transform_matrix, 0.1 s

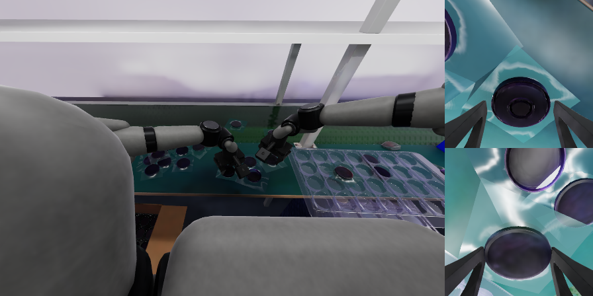R 455 -139 71, 0 0 -100, 71 71 0, 62. L 427 37 30, -1 -1 -100, -50 87 0, 65. Base. Camera 62 62 527, 70 1 -71, 1 -100 0
right matrix: -0.707 0.707 0.000 0.455 0.707 0.707 -0.001 -0.139 0.000 0.000 -1.000 0.071; gripper: 0.062
left matrix: -0.868 -0.496 -0.007 0.427 -0.496 0.869 -0.007 0.037 0.010 -0.002 -1.000 0.030; gripper: 0.065
base: 0.000 0.000 0.000

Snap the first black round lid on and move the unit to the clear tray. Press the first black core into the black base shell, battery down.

right matrix: -0.707 0.707 0.000 0.455 0.707 0.707 -0.002 -0.139 -0.002 -0.002 -1.000 0.071; gripper: 0.055
left matrix: -0.864 -0.504 -0.021 0.423 -0.504 0.864 -0.012 0.041 0.024 0.000 -1.000 0.057; gripper: 0.066
